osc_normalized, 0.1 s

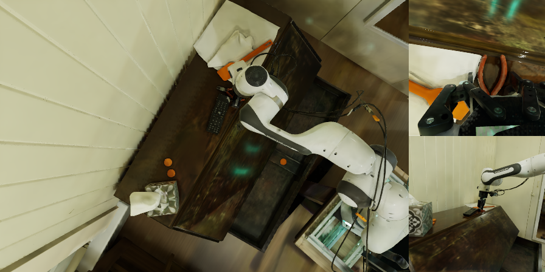R 763 -3 265, 8 5 -100, -41 91 1, 67. Camera 701 264 1672, 3 -3 -100, -75 -67 0

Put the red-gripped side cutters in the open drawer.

[0.002, -0.001, 0.000, 0.000, 0.000, 0.000, -0.51]
